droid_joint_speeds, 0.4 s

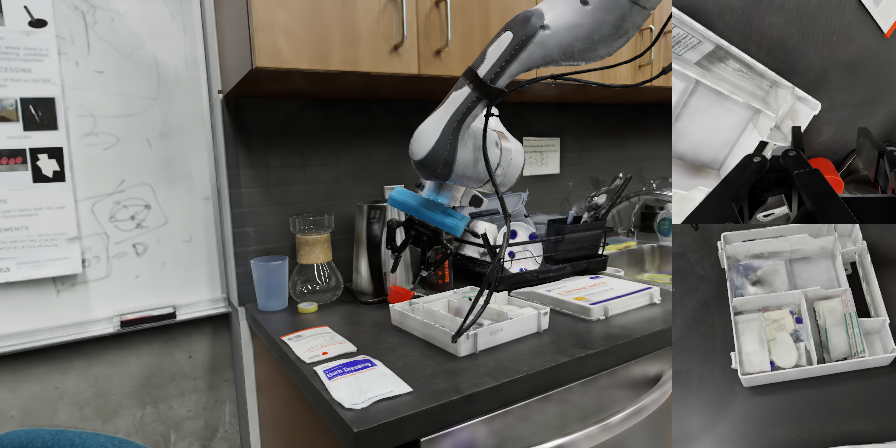R joints 47 9 -27 -131 30 162 46, 592 205 109, 36 23 -90, 69 58 42, 44. Camera -125 646 317, 92 -38 -12, -39 -92 -6

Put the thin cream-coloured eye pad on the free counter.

[-0.07, -0.25, -0.14, -0.15, -0.47, -0.29, 0.59, 0.49]
